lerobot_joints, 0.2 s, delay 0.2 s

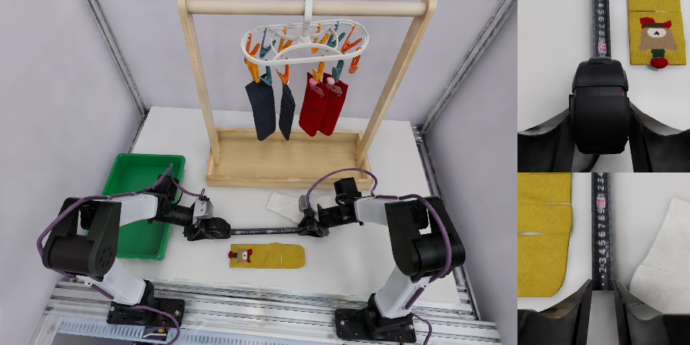R joints 12 102 43 -16 -58 -72, 262 -118 26, -4 86 -51, 100 5 0, 21. L joints -5 94 38 -23 58 75, 243 159 40, 3 -86 -51, -100 -5 2, 44. Camera -107 -13 889, 56 4 -83, 6 -100 -1
{"right_j1.pos": 12.3, "right_j2.pos": 102.5, "right_j3.pos": 43.3, "right_j4.pos": -15.9, "right_j5.pos": -57.9, "right_j6.pos": -71.6, "right_grip.pos": 24, "left_j1.pos": -4.9, "left_j2.pos": 94.2, "left_j3.pos": 37.8, "left_j4.pos": -22.9, "left_j5.pos": 57.8, "left_j6.pos": 75.4, "left_grip.pos": 50}

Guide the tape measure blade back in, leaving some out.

{"right_j1.pos": 22.4, "right_j2.pos": 103.1, "right_j3.pos": 41.3, "right_j4.pos": 3.6, "right_j5.pos": -53.2, "right_j6.pos": -51.2, "right_grip.pos": 0, "left_j1.pos": -4.9, "left_j2.pos": 94.3, "left_j3.pos": 37.8, "left_j4.pos": -23.1, "left_j5.pos": 57.0, "left_j6.pos": 75.4, "left_grip.pos": 0}
